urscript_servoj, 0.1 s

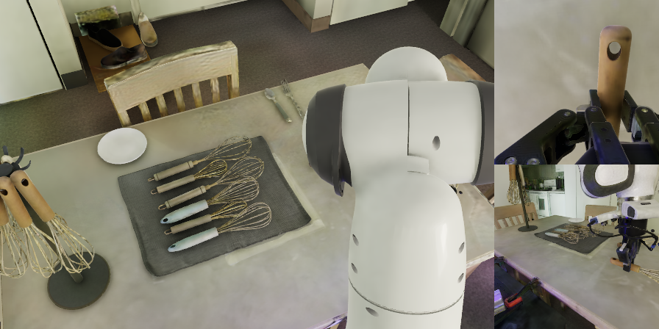R joints -9 28 -28 -130 21 158 43, 409 -362 51, -1 -10 -99, 99 -13 0, 24. Camera -28 204 958, 59 -24 -77, -37 -93 0
servoj([-0.1577, 0.4903, -0.4960, -2.2753, 0.3584, 2.7544, 0.7529])
rq_move(187)

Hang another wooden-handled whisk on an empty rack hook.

servoj([-0.0635, 0.2680, -0.5945, -2.3039, 0.2444, 2.5079, 0.8272])
rq_move(255)
